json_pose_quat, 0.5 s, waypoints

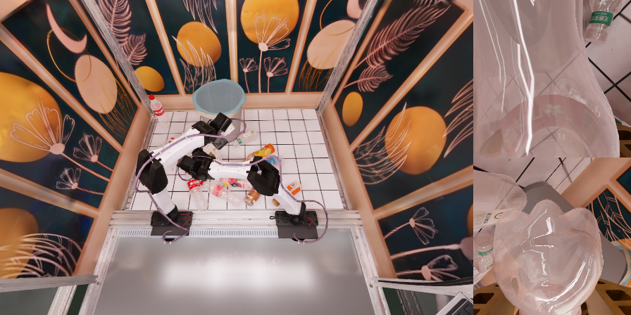R 308 141 161, 92 -1 -38, 28 70 65, 50. L 363 82 195, 58 4 -81, -60 -65 -47, 60. Camera -211 -42 954, 51 3 -86, 0 -100 -3
{"right": {"position": [0.308, 0.141, 0.161], "rotation": [0.513, 0.321, 0.767, 0.211], "gripper": 0.050}, "left": {"position": [0.363, 0.082, 0.195], "rotation": [0.147, -0.868, 0.392, -0.269], "gripper": 0.060}}

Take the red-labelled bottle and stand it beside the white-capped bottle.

{"right": {"position": [0.307, 0.142, 0.162], "gripper": 0.045}, "left": {"position": [0.360, 0.080, 0.195], "rotation": [0.132, -0.871, 0.387, -0.271], "gripper": 0.055}}
